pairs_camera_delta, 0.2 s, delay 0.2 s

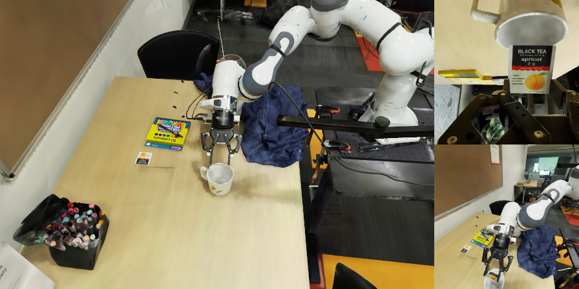R 9 59 1055, -7 99 -12, 100 7 -6, 55. Camera 975, 0 -68 -74

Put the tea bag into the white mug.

position x=+0 y=+21 z=+19 rotation rx=-0.9 ry=+0.2 rz=-0.2 grip=-41
